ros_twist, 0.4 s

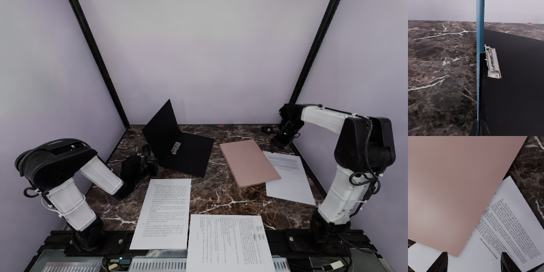R 376 -358 124, 14 14 -98, 64 -77 -2, 50. L 343 253 72, 89 -26 -36, -23 -96 13, 1. Camera -165 3 675, 76 0 -65, 0 -100 -1

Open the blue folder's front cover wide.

right_twist: {linear: {x: 0.000, y: 0.000, z: 0.000}, angular: {x: 0.00, y: 0.00, z: 0.00}}
right_gripper: {position: 0.050}
left_twist: {linear: {x: 0.000, y: 0.001, z: 0.002}, angular: {x: -0.01, y: 0.00, z: 0.01}}
left_gripper: {position: 0.000}
